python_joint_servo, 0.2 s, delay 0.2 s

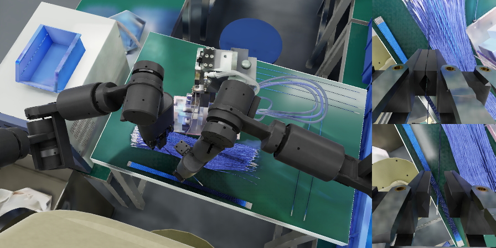R joints -14 105 9 -73 69 86 21, 319 40 102, 9 19 -98, 90 -43 0, 16. L joints -129 -99 154 -97 -35 119 -142, 369 135 85, 0 1 -100, 90 -44 0, 1. Camera 69 -40 938, 40 13 -91, 32 -95 0
right.servo_j([-0.248, 1.824, 0.152, -1.269, 1.204, 1.505, 0.362])
right.gripper.move(0.016)
left.servo_j([-2.245, -1.735, 2.688, -1.696, -0.609, 2.081, -2.482])
left.gripper.move(0.001)

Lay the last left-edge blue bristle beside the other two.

right.servo_j([-0.281, 1.826, 0.125, -1.252, 1.174, 1.473, 0.373])
right.gripper.move(0.018)
left.gripper.move(0.000)
